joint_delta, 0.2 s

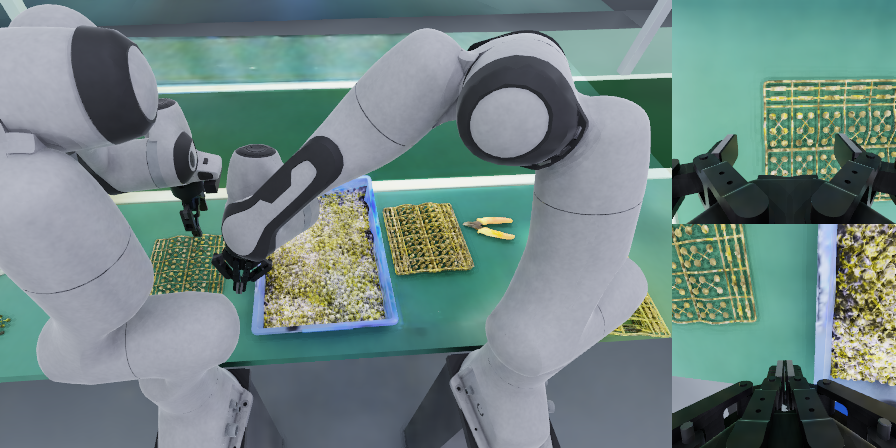R joints 26 22 38 -129 13 151 6, 213 231 113, -24 24 -94, -4 -97 -24, 1. L joints 3 3 4 -149 1 149 51, 419 352 96, -7 0 -100, -100 -1 7, 85. Camera -236 50 858, 63 -4 -77, -7 -100 0

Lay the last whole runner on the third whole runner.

R551543472564463485548499 L524503521504504500544500
